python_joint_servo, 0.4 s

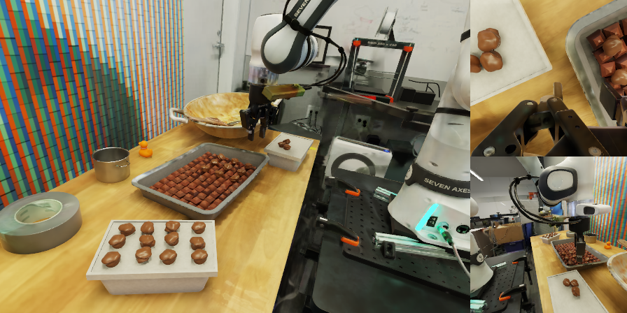R joints -9 9 -1 -141 -2 150 19, 472 -87 109, -2 -2 -100, 45 89 -3, 41. Camera 213 680 414, 35 -83 -43, -90 -43 9
arm.servo_j([-0.158, 0.159, -0.017, -2.456, -0.033, 2.613, 0.326])
arm.gripper.move(0.041)

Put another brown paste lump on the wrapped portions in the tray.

arm.servo_j([-0.225, 0.047, -0.059, -2.597, 0.017, 2.650, 0.219])
arm.gripper.move(0.040)
